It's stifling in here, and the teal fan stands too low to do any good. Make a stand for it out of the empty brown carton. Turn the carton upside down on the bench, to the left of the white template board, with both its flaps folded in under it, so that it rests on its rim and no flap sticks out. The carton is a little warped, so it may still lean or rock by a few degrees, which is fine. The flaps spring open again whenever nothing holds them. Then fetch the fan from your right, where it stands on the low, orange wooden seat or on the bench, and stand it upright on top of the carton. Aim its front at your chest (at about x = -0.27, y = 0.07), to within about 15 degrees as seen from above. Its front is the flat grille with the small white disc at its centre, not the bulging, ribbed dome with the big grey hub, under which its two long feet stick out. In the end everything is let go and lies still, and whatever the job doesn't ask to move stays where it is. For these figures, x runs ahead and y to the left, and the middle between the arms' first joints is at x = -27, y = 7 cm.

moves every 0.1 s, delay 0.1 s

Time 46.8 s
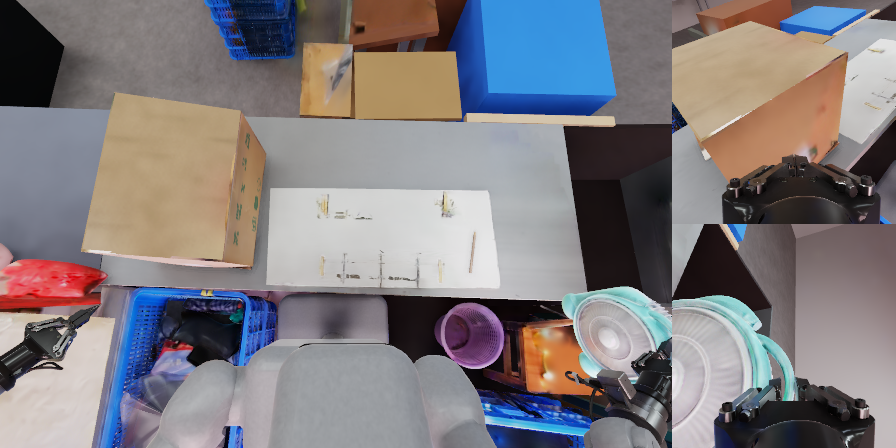C576 R681692240575531559534406507014e566609162 L377697253550557565572515432000e406644143

R496496520
R498496512500499500490
R501497502
R502498498
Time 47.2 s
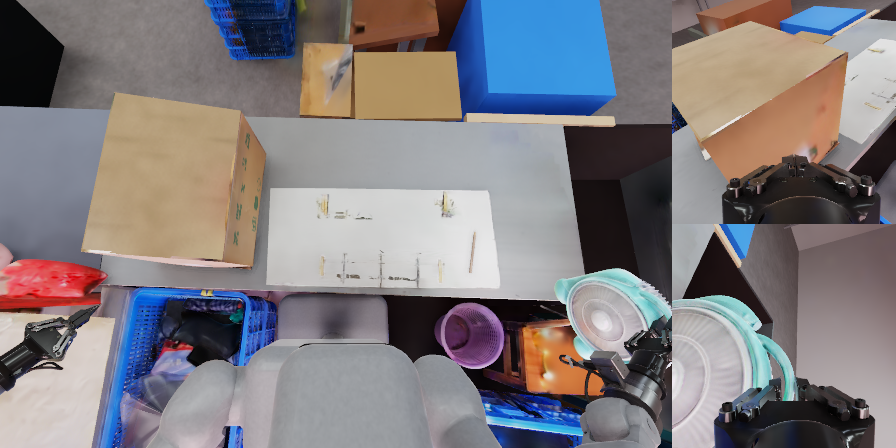C576 R678691249572531561533406509014e567606166 L377697253550557565572515432000e406644143

R502499496
R502499496
R502499496
R502498497
R502499497
R502499498
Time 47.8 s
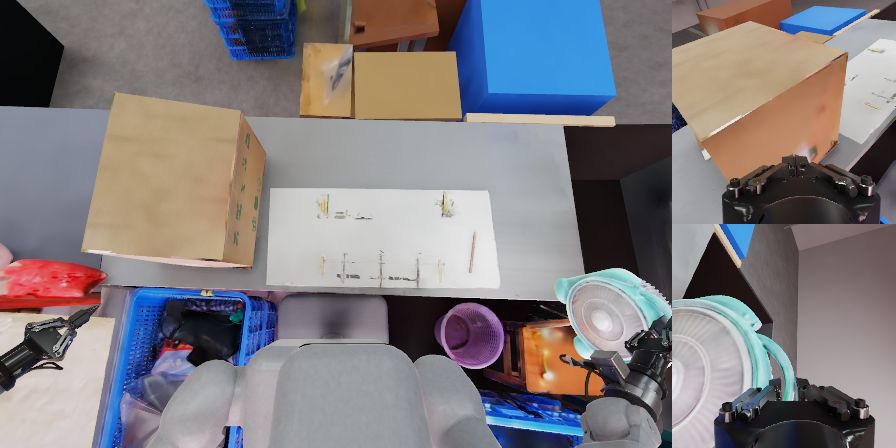C576 R678691249573532561534406508014e567606166 L377697253550557565572515432000e406644143

R501499499
hold
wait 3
R498500508500499500490
R496500515
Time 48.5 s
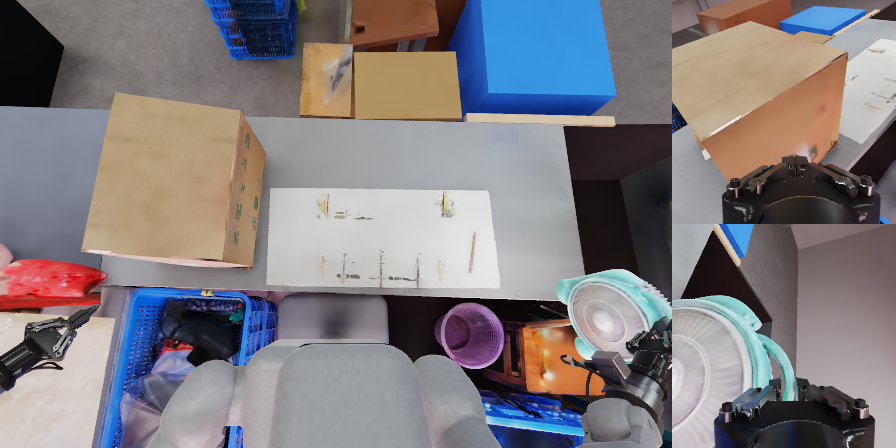C576 R679690248573531561534406508014e567606167 L377697253550557565572515432000e406644143

R490501532500496500490
R485502543500494500490
R479502560500492500490
R477502569500492500490
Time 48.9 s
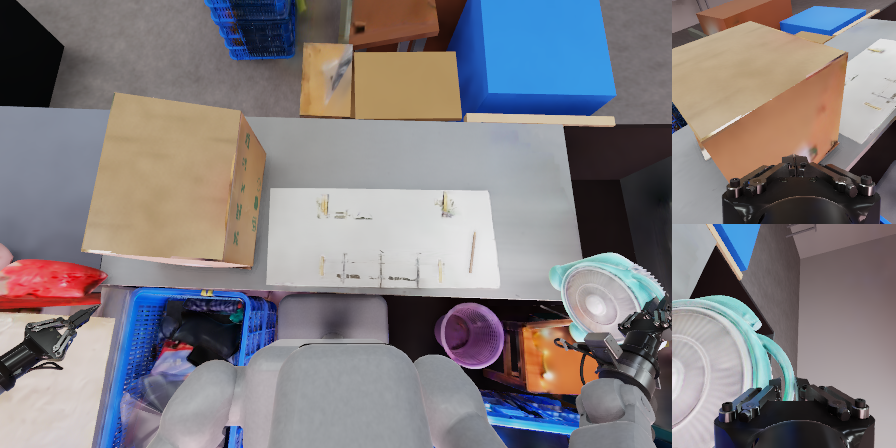C576 R675691261570532564533406510014e572606170 L377697253550557565572515432000e406644143

R472501580501490499490
R472501582501490499490e541505521
R469500581500489500490
R467497580500489500490
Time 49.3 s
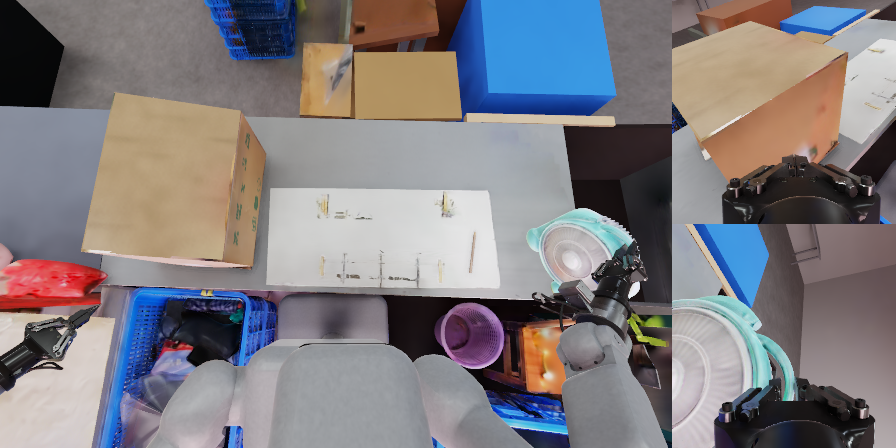C576 R663692291562531572532406514014e585606179 L377697253550557565572515432000e406644143

R461493576500488499490
R454492572501487499490
R445489565501486499490
R440486560501485499490
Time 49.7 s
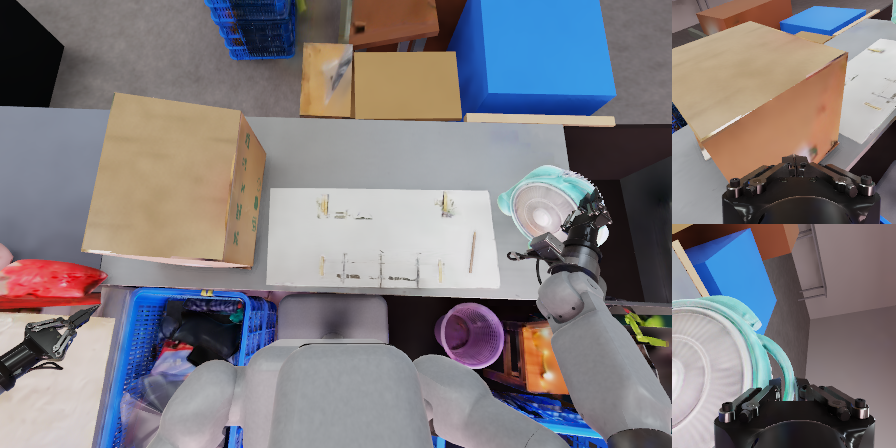C576 R646690319549531581529406519014e596608190 L377697253550557565572515432000e406644143

R434483552501484499490
R431481545501484499490e510504510
R426479536500485499490e508504505
R421478531501484499490
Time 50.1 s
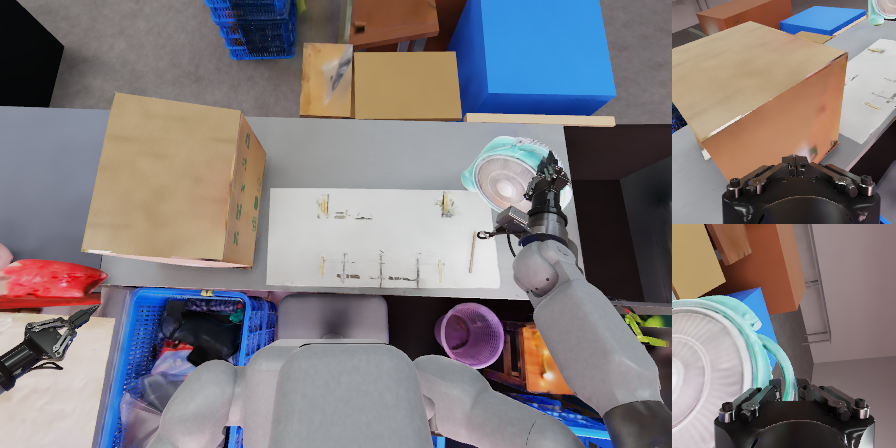C576 R619684338532531590524406524014e599608196 L377697253550557565572515432000e406644143

R419476526501483499490
R419477521501483499490
R419474517501484499490
R419472515501484499490e504502507
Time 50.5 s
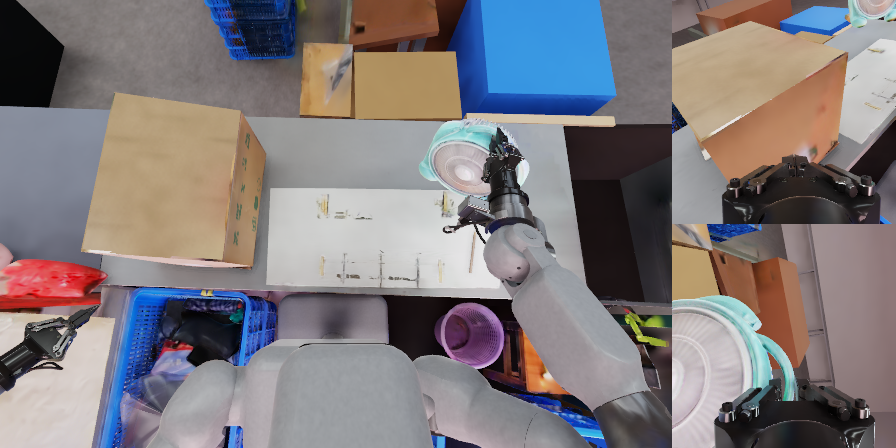C576 R587675347511530595517406528014e599607199 L377697253550557565572515432000e406644143

R420470512501484499490e506503508
R422465511502485500490
R423461508502485500490
R423460506502485499490
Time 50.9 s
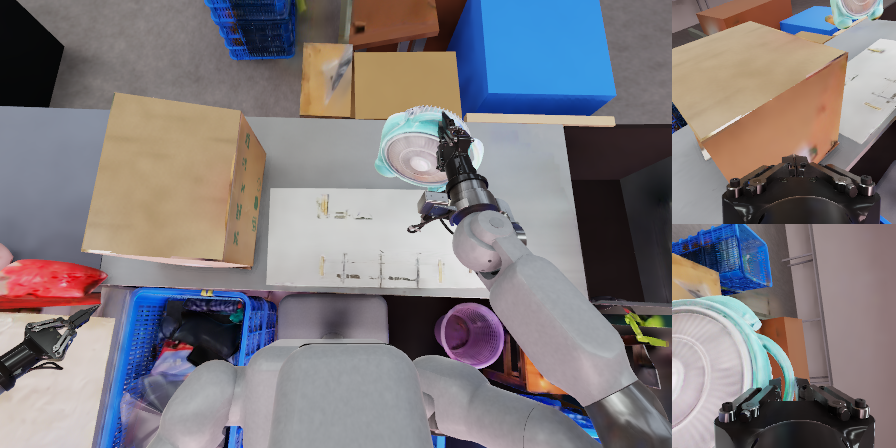C576 R554665349491531595510406532014e598606203 L377697253550557565572515432000e406644143

R426457502502486499490e497497511
R427454499502486499490e499498511
R428450495502486500490
R429448492502487500490
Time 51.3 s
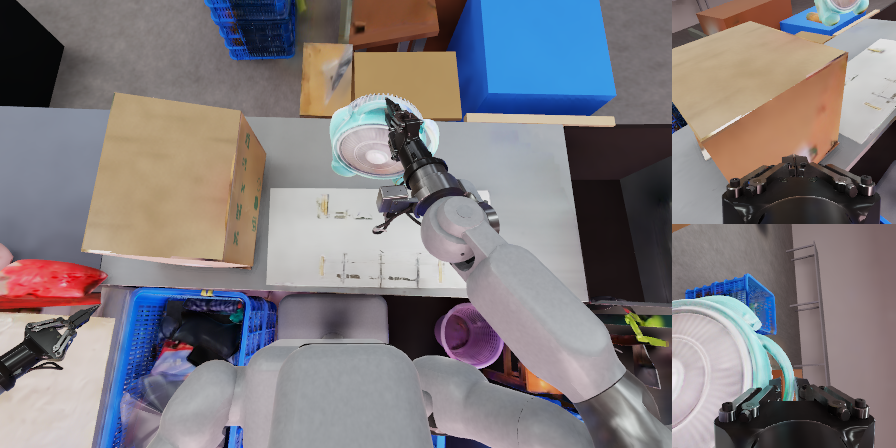C576 R524651348472532591502406534014e594603207 L377697253550557565572515432000e406644143

R430448490502487501490
R431449489503487501490e491495514
R429455488503487500490e491495520
R427460487502486500490
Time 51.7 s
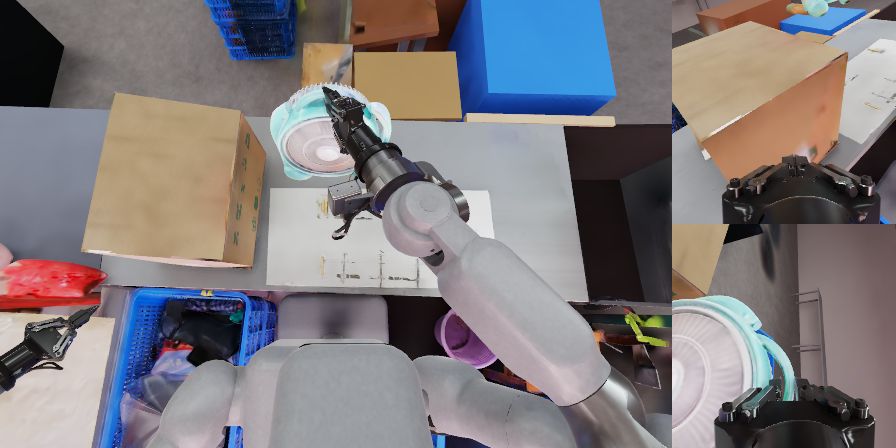C576 R494634342456531584496406533014e587600211 L377697253550557565572515432000e406644143

R423469485501485501490
R423474485502485501490
R423483484502485501490e481496534
R423488483501485501490e482499540
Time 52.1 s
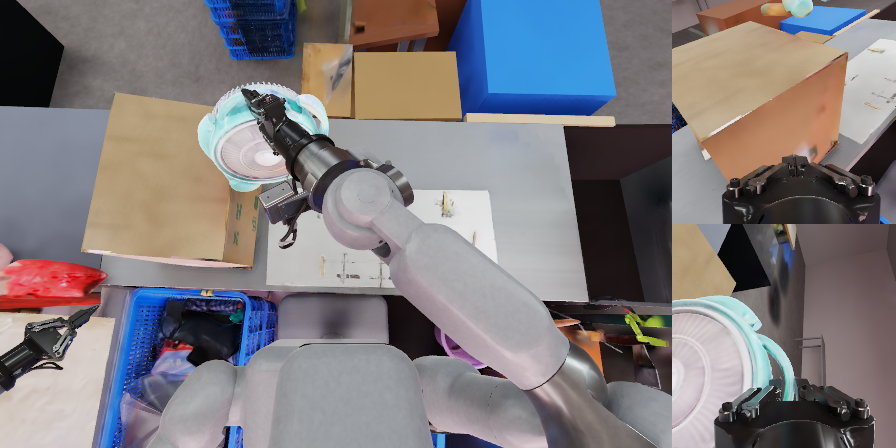C576 R458626332437531571487406530014e575596222 L377697253550557565572515432000e406644143

R422491482501484501490
R422491482501484501490
R430490486502486501490e474505540
R438489489502488502490e478509542
